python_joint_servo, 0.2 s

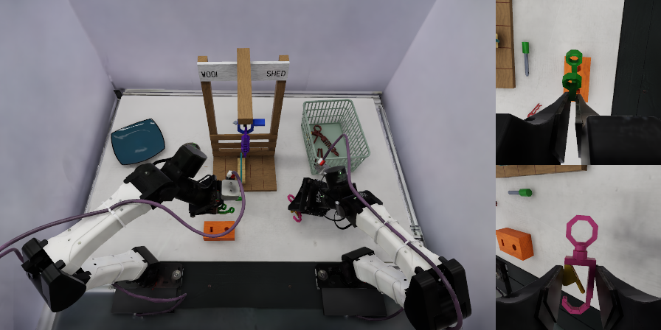R joints 20 57 31 -28 -21 33, 193 -150 93, 40 52 -75, 2 -83 -56, 34. L joints -42 64 61 -56 28 35, 144 95 193, 3 -65 -76, -100 -7 3, 5. Camera -165 14 956, 51 -1 -86, 0 -100 1
right.servo_j([0.350, 0.996, 0.547, -0.485, -0.359, 0.582])
right.gripper.move(0.034)
left.servo_j([-0.735, 1.117, 1.061, -0.977, 0.486, 0.618])
left.gripper.move(0.005)

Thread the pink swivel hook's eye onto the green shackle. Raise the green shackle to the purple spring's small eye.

right.servo_j([0.457, 0.956, 0.521, -0.157, -0.556, 0.410])
right.gripper.move(0.000)
left.servo_j([-0.736, 1.117, 1.084, -0.945, 0.523, 0.625])
left.gripper.move(0.000)
